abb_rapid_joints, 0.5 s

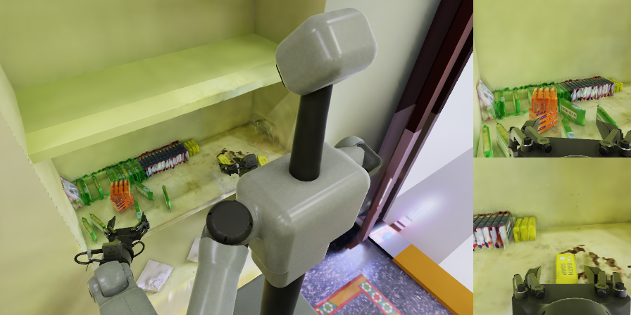R joints -48 62 -25 127 54 -26 82, 479 -80 43, 90 -7 -42, -8 -100 0, 69. L joints 134 -47 -87 -127 -57 4 27, 355 369 125, 89 -37 -27, -39 -92 0, 89. Camera -353 424 926, 62 -42 -66, -55 -83 0
T_ROB_R: MoveAbsJ [-48.0,62.5,-25.0,127.4,54.2,-25.6,81.7], vmax, fine, tool0;
T_ROB_R: g_MoveTo 68.6;
T_ROB_L: MoveAbsJ [133.6,-46.9,-87.1,-126.5,-56.7,4.4,26.5], vmax, fine, tool0;
T_ROB_L: g_MoveTo 88.9;

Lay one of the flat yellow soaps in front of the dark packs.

T_ROB_R: MoveAbsJ [-50.0,63.5,-22.9,127.4,53.0,-27.1,81.2], vmax, fine, tool0;
T_ROB_R: g_MoveTo 67.7;
T_ROB_L: g_MoveTo 89.4;
